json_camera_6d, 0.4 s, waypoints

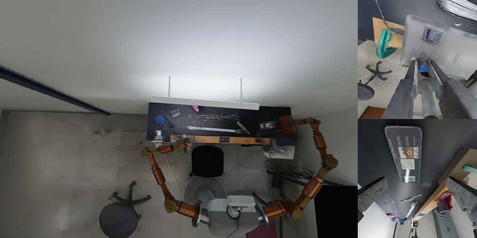R 940 72 1419, -34 21 92, 18 97 -16, 84. L 56 202 1357, -1 15 99, 98 -19 4, 14. Camera 1507, 2 -15 -99
{"right": {"position": [0.940, 0.072, 1.419], "rotation": [0.925, -0.107, 0.364, 0.176, 0.971, -0.162], "gripper": 0.084}, "left": {"position": [0.056, 0.202, 1.357], "rotation": [-0.195, -0.970, 0.145, 0.981, -0.191, 0.042], "gripper": 0.014}}

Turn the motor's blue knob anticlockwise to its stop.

{"right": {"position": [0.941, 0.073, 1.421], "rotation": [0.928, -0.102, 0.358, 0.173, 0.970, -0.172], "gripper": 0.084}, "left": {"position": [0.057, 0.201, 1.357], "rotation": [-0.809, -0.582, 0.078, 0.587, -0.799, 0.128], "gripper": 0.010}}
